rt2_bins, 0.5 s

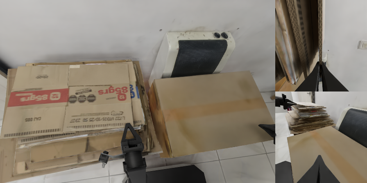R 364 -268 154, 46 87 -20, 88 -47 1, 0. L 409 283 186, 98 6 -19, 19 0 98, 4. Camera 315 322 733, 38 -15 -92, -12 -99 11

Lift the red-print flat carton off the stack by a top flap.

0 128 128 128 128 128 128 255 129 129 129 128 128 128 255
